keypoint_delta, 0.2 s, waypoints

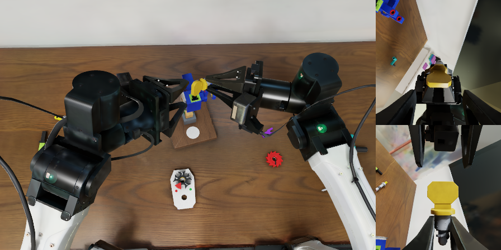R 47 492 287, -97 5 22, 6 -88 47, 16. L -11 468 249, 69 38 62, 6 -88 48, 46. Camera 932, 0 93 38, 100 0 0

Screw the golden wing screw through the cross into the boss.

R500499499501488509499515494 L504501501500487508499512496
